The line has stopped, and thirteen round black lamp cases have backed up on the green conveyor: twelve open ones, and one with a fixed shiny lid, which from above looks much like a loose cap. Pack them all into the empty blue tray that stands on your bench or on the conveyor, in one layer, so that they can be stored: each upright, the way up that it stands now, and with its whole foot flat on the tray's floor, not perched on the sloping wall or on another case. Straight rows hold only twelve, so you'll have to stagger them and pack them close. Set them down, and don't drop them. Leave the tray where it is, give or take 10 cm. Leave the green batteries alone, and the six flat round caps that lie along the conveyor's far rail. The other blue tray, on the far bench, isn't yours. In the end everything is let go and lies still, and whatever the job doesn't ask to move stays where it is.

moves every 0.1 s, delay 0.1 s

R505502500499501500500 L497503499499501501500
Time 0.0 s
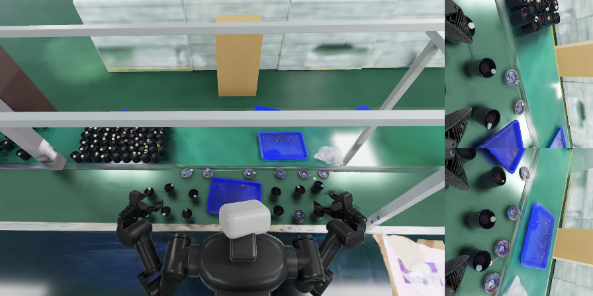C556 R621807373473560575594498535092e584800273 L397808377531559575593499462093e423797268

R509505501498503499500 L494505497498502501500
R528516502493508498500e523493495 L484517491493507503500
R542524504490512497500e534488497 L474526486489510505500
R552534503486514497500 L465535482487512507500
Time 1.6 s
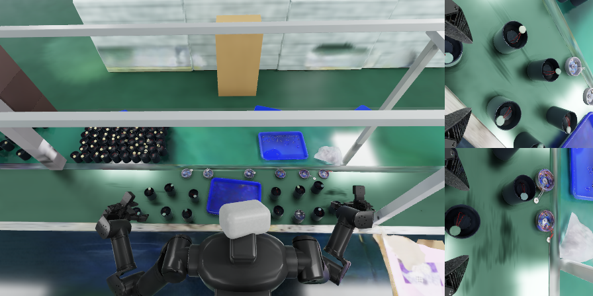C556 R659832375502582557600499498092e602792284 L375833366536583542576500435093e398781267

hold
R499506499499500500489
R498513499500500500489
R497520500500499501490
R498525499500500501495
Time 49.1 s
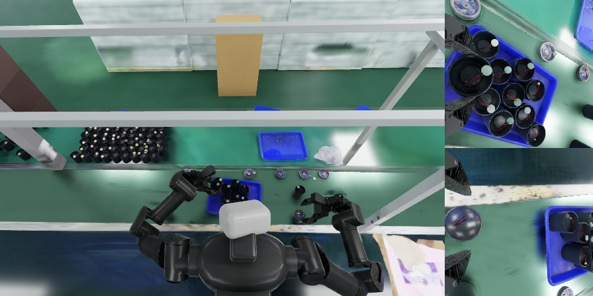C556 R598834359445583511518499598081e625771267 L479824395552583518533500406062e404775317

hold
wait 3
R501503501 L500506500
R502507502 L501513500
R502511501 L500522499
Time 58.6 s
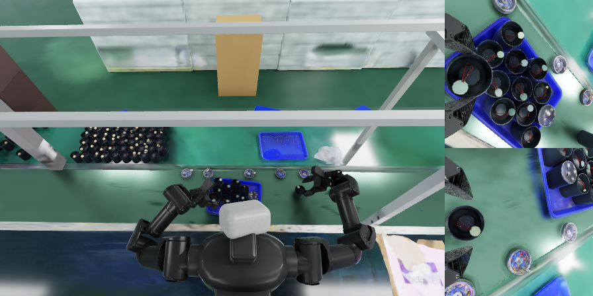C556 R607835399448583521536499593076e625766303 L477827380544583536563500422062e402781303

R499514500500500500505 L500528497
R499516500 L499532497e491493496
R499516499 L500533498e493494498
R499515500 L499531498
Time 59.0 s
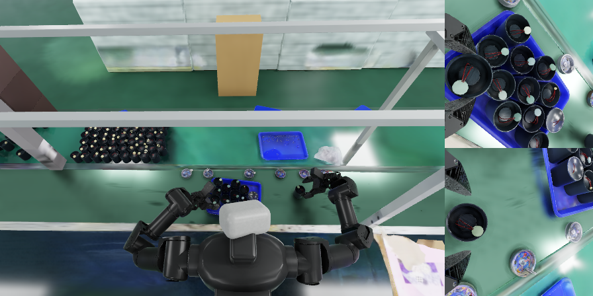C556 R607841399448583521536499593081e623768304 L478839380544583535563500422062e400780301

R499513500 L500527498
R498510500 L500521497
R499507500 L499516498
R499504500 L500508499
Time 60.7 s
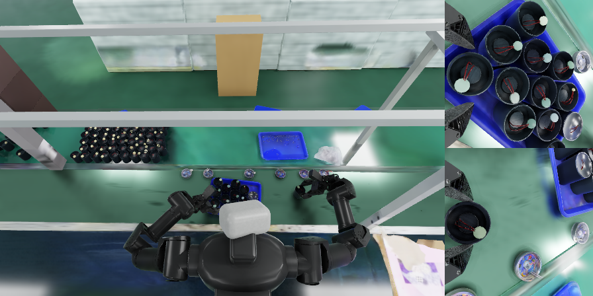C556 R607845399448583521536499593062e622768305 L478844379543584534563499422082e399780301

R500478500500500500460 L499451503
R492460502500497500490 L498451505
R483448503500494500490 L497458504
R461448506502488501490 L497476502
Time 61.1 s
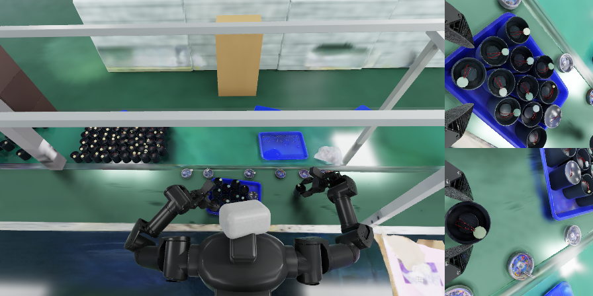C556 R603832399447583517532501595062e624766305 L477827378543584533562499422082e400779304

R447454507502484500490 L497489502e489487504
R436473506501481500490 L496499497e484483501
R434487508501480500490 L490502499
R433496506500480500490 L493502497
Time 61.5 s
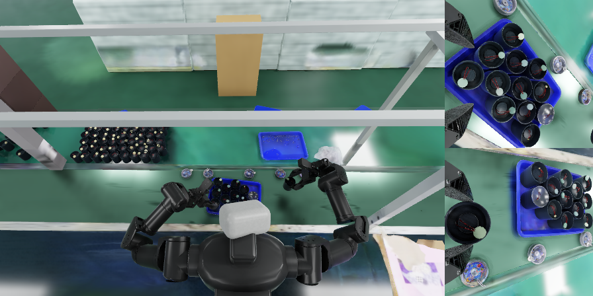C556 R579820401444583504507500600062e620765313 L476824378544583535563500422082e397775305

R434497507500480501490 L495502496
R435500507500481501490 L496501497e486483500
R435502507500481500490 L495501496e484479501
R440504506500482500490 L491503498
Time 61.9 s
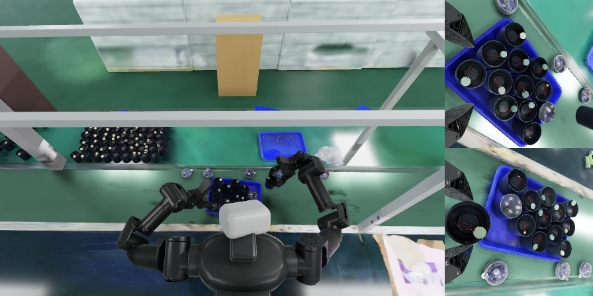C556 R552821404445583488478500598062e606767327 L474824377544583535563500422082e393772304

R445504506500484500490 L494503497
R465503504500490500490 L497502498
R481501503500495500490e489489513 L498501498e492486503
R496501502e500491506 Le493487503
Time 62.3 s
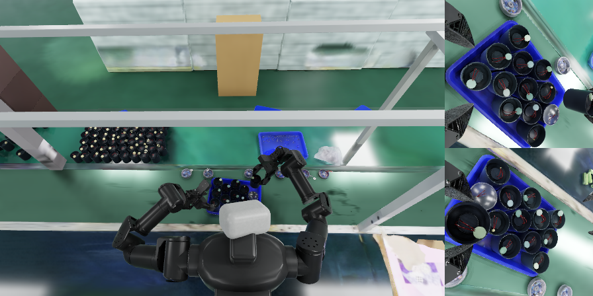C556 R536822406447582479462499593062e594766337 L474824376545582535563499422082e391768303

L496503500
L498502500
L498501500
hold
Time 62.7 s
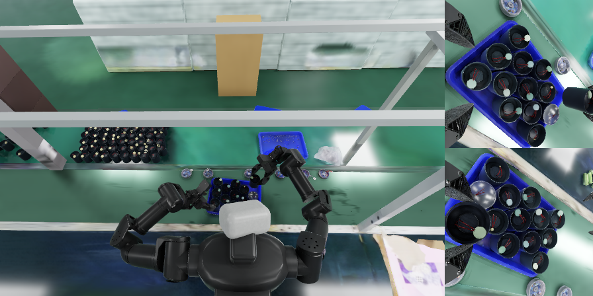C556 R536822406448583479462499592062e594764338 L473824376544583535563500422082e389766304

hold
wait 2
R500506500
R499513499
R499522499
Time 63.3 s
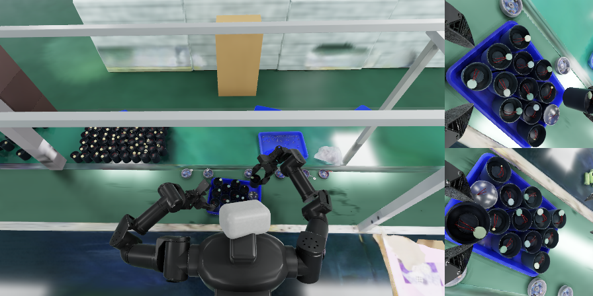C556 R536824406448583480462499593062e593765338 L473824376544583535563500422082e389766303

R499527498
R499530497
R498531497
R498529497e489501504
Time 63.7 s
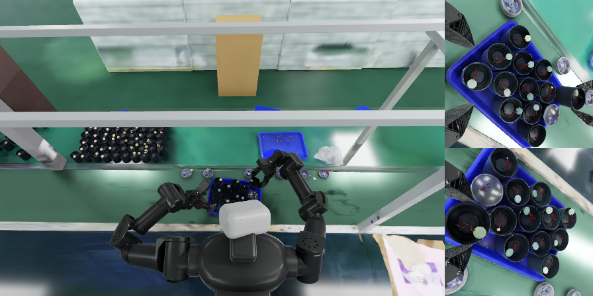C556 R536835406448583480462499592062e590766339 L473824376544583535563500422082e389766303

R499526497
R500518498
R499512499
R499506500
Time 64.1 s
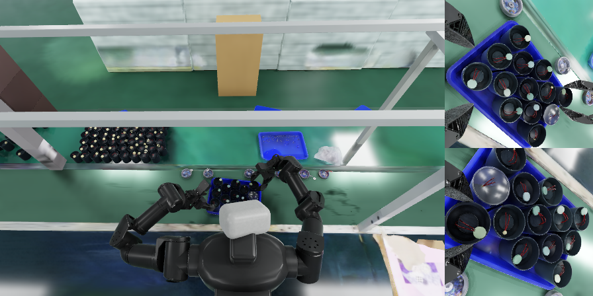C556 R535843405448583479462499593062e586767340 L473824376544583535563500422082e389766303

R499502500
hold
hold
R499500500500499500514
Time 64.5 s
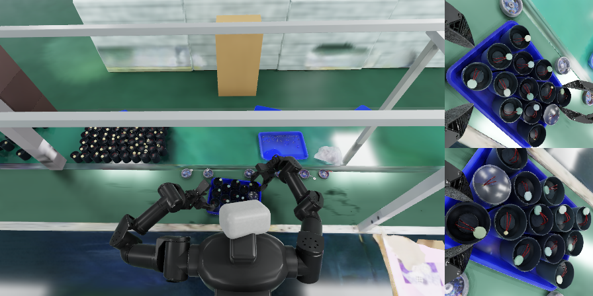C556 R535844405448583479462500593062e586767340 L473824376544583535563500422082e389766303

R499500500500499500505
R500490500
R501480499
R506463503501502500500
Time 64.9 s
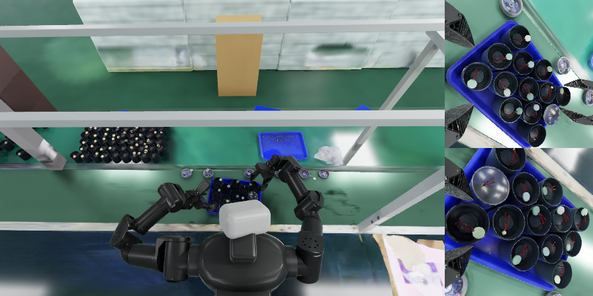C556 R535840405448583479462500592068e588766339 L473824376544583535563500422082e389766303

R512453506501505500500
R522458511501507501500
R527468513501509501500
R522485511500508500500
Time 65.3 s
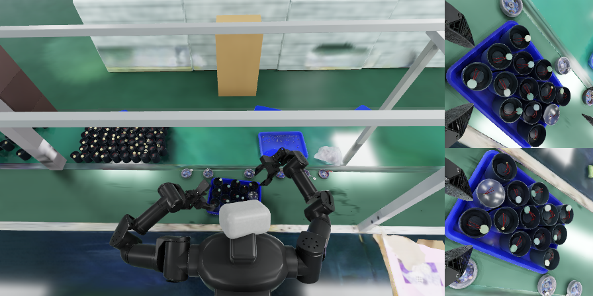C556 R544824409446583485472500596067e597764337 L473824376544583535563500422082e389766303

R512495506500504500500
R504500502e504495500
R503500501e504495501
R503501500
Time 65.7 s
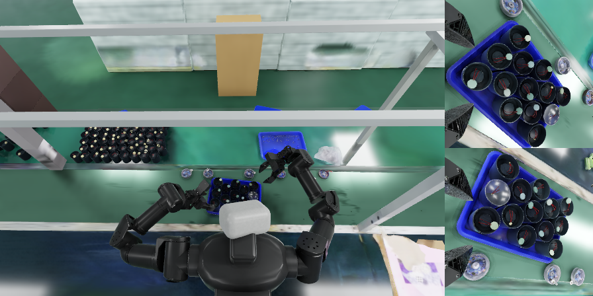C556 R546823410446583487475499597067e601762336 L473824376544583535563500422082e389766303

hold
hold
hold
hold
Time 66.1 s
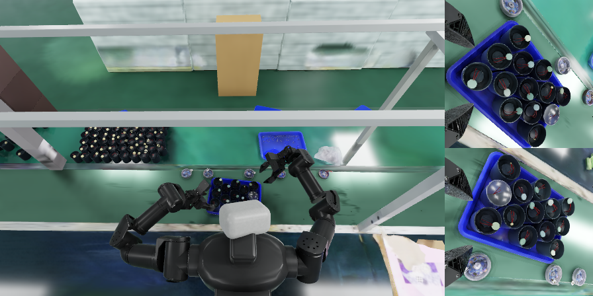C556 R547823410446583486475500597067e601761336 L473824376544583535563500422082e389766303

hold
hold
hold
hold
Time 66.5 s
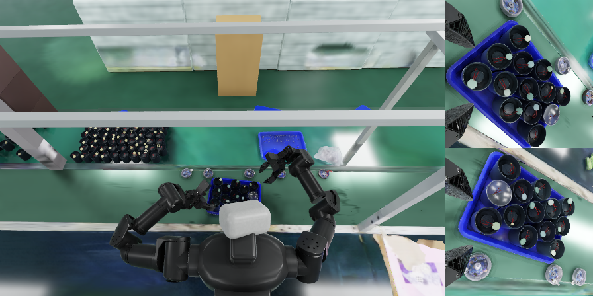C556 R547823410446583486475500597067e601761336 L473824376544583535563500422082e389766303

hold
hold
hold
hold
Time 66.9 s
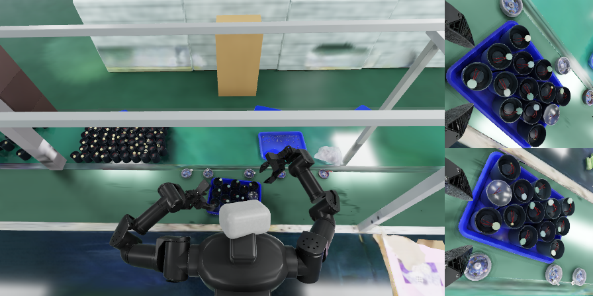C556 R547823410446583486475500597067e601761336 L473824376544583535563500422082e389766303

hold
hold
hold
hold
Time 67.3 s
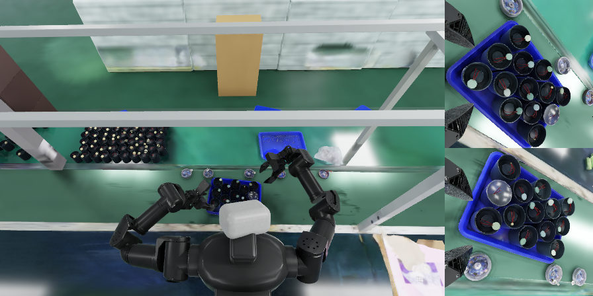C556 R547823410446583486475500597067e601761336 L473824376544583535563500422082e389766303

done
